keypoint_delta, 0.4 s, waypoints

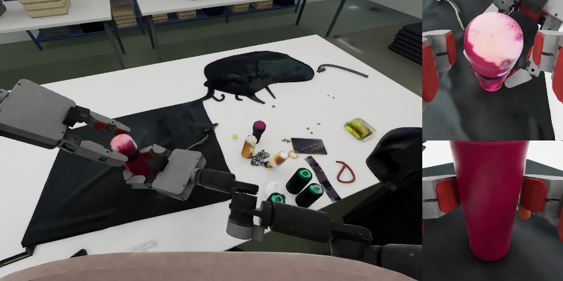R -271 569 338, -86 35 37, 39 0 92, 48. L -269 455 333, 64 76 12, 19 0 -98, 100. Base. Camera 677, 0 79 61, 100 0 0

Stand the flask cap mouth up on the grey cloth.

R499501498512500525490500475 L468544496565414509564408518 B500500500
